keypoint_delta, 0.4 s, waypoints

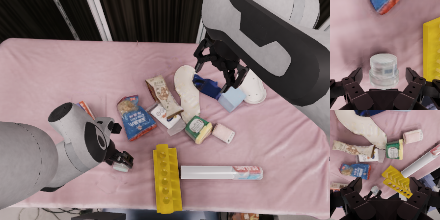R 131 540 303, -21 95 -22, 71 -1 -71, 85. L -156 808 107, 31 91 -27, 92 -36 -17, 78. Camera 845, 1 93 36, 100 -1 0

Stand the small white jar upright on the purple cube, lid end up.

R500500500497500504503500497 L499500496501500502500500501
